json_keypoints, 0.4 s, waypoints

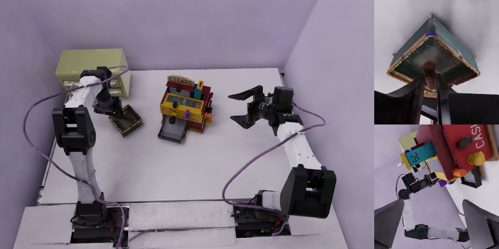R 353 -212 224, 66 58 -48, -48 -17 -86, 87. L 426 271 70, 0 3 -100, 99 -11 -1, 16. Camera -156 -6 958, 51 -3 -86, -4 -100 1
{"right": {"points": [274.3, -281.4, 281.5, 379.0, -203.0, 269.5, 327.8, -221.4, 177.6]}, "left": {"points": [426.6, 266.7, 190.3, 444.2, 268.8, 70.3, 408.2, 272.8, 70.5]}}

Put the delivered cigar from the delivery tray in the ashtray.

{"right": {"points": [274.3, -281.2, 281.2, 378.8, -202.5, 269.3, 327.9, -221.3, 177.4]}, "left": {"points": [425.4, 265.2, 171.7, 436.7, 269.0, 51.9, 416.8, 271.0, 51.7]}}
